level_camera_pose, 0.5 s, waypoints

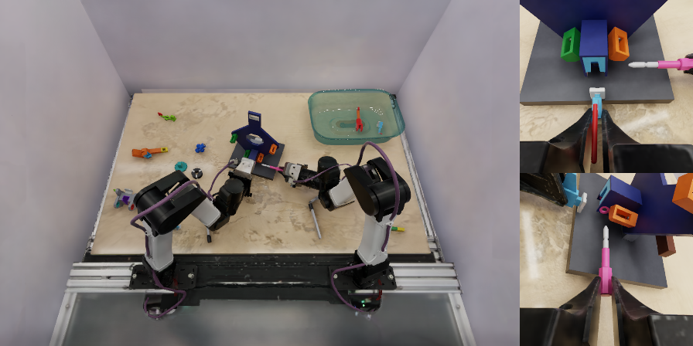R 79 909 515, -87 22 43, 27 -51 82, 12. L -41 920 499, 31 28 91, 95 1 -32, 9. Camera 954, 0 87 48, 100 0 0
R520727379413522543527449582012 L490730375531528591595501468009

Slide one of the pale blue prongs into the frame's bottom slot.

R520727379413522543528449582000 L490729377531528591595501468000
